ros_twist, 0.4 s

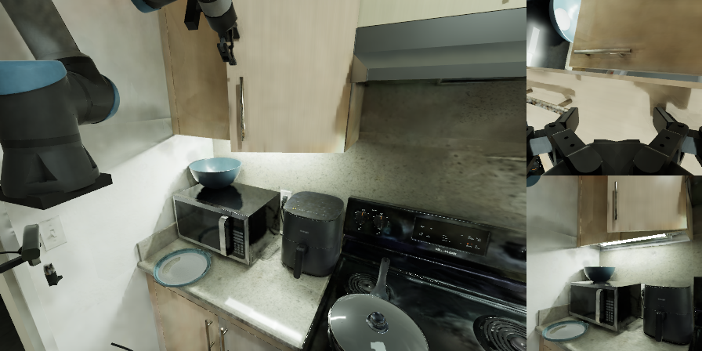R 440 -207 914, 86 11 -50, 49 8 87, 85. Camera -307 -546 789, 90 30 -32, 32 -95 0

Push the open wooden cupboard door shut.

twist: {linear: {x: 0.168, y: 0.046, z: 0.001}, angular: {x: 0.01, y: 0.00, z: -0.28}}
gripper: {position: 0.085}
